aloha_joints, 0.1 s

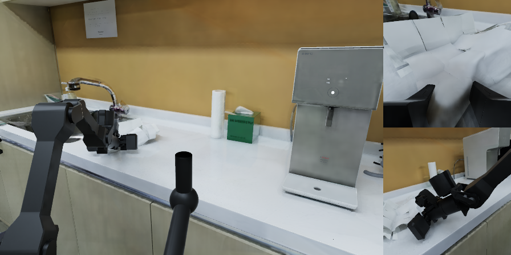R joints 33 128 84 20 -2 -2, 513 344 16, 74 52 -42, 59 -81 2, 36. Camera -128 -426 381, 81 51 -29, 54 -84 0
[0.583, 2.241, 1.461, 0.341, -0.031, -0.034, 0.41]

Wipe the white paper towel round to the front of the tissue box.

[0.604, 2.210, 1.385, 0.367, -0.018, -0.022, 0.42]
